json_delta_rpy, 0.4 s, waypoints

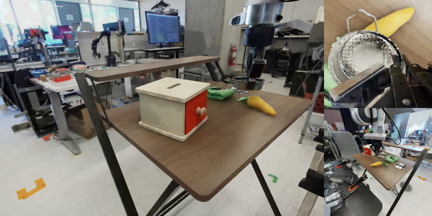R 559 -10 85, -1 3 -100, -52 85 3, 9. Camera 354 550 235, 69 -62 -38, -68 -73 -3

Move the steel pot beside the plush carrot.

{"arm": {"position": {"x": -3.7, "y": 105.2, "z": -4.2}, "rotation": {"roll": -1.9, "pitch": -0.3, "yaw": -10.4}, "grip": 0.00}}
